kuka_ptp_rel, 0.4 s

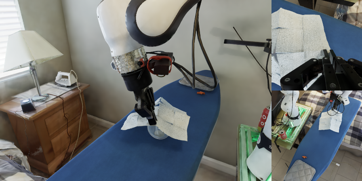R joints 7 -5 16 -134 4 110 9, 360 175 121, -32 -8 -94, -23 97 0, 9. Camera 192 590 429, 43 -80 -43, -88 -47 -1

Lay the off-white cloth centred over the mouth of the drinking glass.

PTP_REL {A1 -0.03, A2 -0.20, A3 -0.12, A4 -0.11, A5 0.16, A6 0.10, A7 -0.16}
GRIP(0.1)
